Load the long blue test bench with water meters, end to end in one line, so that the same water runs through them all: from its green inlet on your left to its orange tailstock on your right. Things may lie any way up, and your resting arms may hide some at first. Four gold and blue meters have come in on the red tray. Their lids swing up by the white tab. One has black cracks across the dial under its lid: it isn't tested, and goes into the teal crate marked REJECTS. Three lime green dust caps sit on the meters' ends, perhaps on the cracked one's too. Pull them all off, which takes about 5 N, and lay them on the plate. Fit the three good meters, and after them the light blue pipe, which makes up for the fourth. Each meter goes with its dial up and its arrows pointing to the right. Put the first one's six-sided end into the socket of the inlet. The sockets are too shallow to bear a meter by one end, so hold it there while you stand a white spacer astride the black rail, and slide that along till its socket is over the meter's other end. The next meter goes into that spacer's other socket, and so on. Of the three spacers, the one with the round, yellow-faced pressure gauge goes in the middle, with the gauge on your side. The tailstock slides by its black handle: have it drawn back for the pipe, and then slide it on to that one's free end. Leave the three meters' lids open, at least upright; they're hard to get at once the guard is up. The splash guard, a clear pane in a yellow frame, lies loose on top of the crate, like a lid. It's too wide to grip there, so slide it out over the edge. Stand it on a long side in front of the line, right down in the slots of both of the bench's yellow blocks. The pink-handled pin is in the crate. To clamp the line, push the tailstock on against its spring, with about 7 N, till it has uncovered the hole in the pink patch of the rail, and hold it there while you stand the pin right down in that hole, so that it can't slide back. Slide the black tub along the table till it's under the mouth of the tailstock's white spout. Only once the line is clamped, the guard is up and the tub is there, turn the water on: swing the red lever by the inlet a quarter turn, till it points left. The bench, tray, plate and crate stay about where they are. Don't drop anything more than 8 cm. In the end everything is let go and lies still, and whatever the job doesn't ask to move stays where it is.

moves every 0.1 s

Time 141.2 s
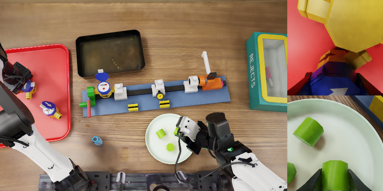C572 R528723287437571533547500588028 L385718330497600501554501584046

L504504494
L501501496
L501501496
L501501497
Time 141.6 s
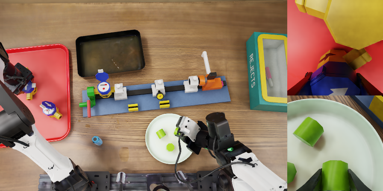C572 R529723287438571533547500588028 L386718329497600501555501584046

L501501497
L501501497
L500501497
L500501498
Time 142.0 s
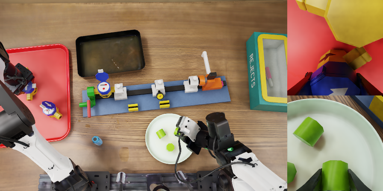C572 R529723287438571533547500588028 L386718329497600500555502583046

L499501498
L499501498
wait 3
L499501499499500500516
L500501499499500500516
L499500502500500500510
